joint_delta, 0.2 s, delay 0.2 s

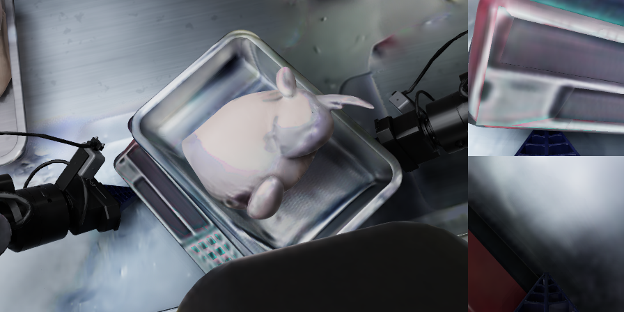R joints -15 -62 15 -84 -114 78 -67, 298 -242 17, 5 75 -66, -49 -56 -67, 0. L joints -10 41 -4 -105 82 73 127, 345 142 13, 22 -74 -64, -81 -50 31, 0. Camera 140 15 767, 29 -7 -95, -23 -97 0

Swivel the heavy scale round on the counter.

R604480465382487435541500 L430488488561508508520500
